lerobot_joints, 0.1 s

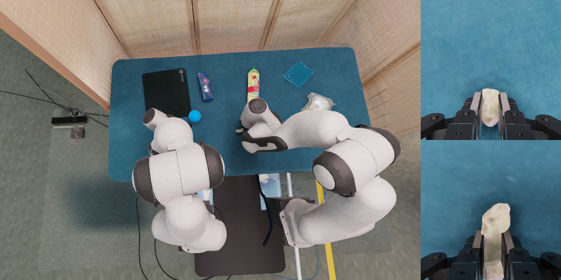R joints 9 23 16 -138 -16 159 73, 435 -21 26, 0 1 -100, -98 -19 0, 14. L joints -13 18 23 -145 -47 138 113, 384 270 23, -13 -41 -90, -96 29 1, 13. Camera 125 168 1183, 22 -1 -98, -5 -100 0
{"right_j1.pos": 9.5, "right_j2.pos": 22.6, "right_j3.pos": 15.7, "right_j4.pos": -137.7, "right_j5.pos": -15.7, "right_j6.pos": 158.6, "right_j7.pos": 72.8, "right_grip.pos": 16, "left_j1.pos": -13.3, "left_j2.pos": 17.9, "left_j3.pos": 22.7, "left_j4.pos": -144.7, "left_j5.pos": -46.9, "left_j6.pos": 138.2, "left_j7.pos": 113.1, "left_grip.pos": 15}

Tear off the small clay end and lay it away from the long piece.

{"right_j1.pos": 10.2, "right_j2.pos": 24.0, "right_j3.pos": 14.9, "right_j4.pos": -135.9, "right_j5.pos": -16.7, "right_j6.pos": 158.3, "right_j7.pos": 73.1, "right_grip.pos": 5, "left_j1.pos": -13.6, "left_j2.pos": 17.6, "left_j3.pos": 22.4, "left_j4.pos": -145.2, "left_j5.pos": -47.7, "left_j6.pos": 139.2, "left_j7.pos": 113.4, "left_grip.pos": 4}
